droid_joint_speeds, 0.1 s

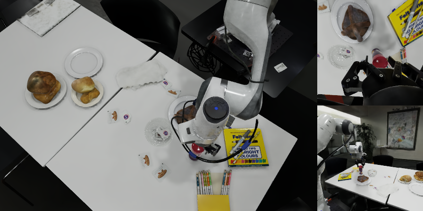R joints 8 42 13 -95 -13 134 16, 638 222 101, -3 -2 -100, -16 99 -1, 76. Camera 960 333 1037, -32 -33 -89, -72 70 0

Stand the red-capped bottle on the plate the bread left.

[0.00, 0.01, 0.00, 0.02, 0.01, -0.03, 0.00, 0.14]
